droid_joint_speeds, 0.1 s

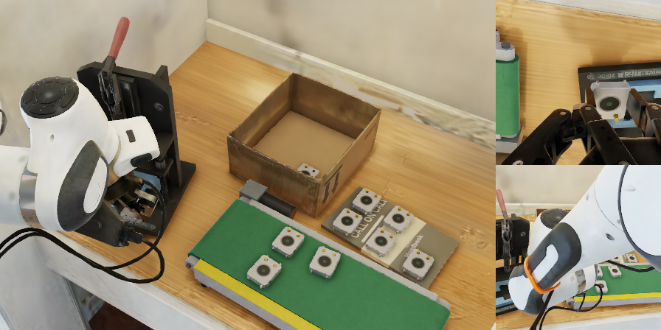R joints 13 17 2 -138 -12 172 13, 545 156 98, 28 6 -96, -24 97 0, 37. Camera 149 -369 899, 54 40 -74, 59 -81 0

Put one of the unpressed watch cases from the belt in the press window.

[0.20, 0.36, -0.02, 0.42, -0.05, -0.08, 0.12, 0.77]
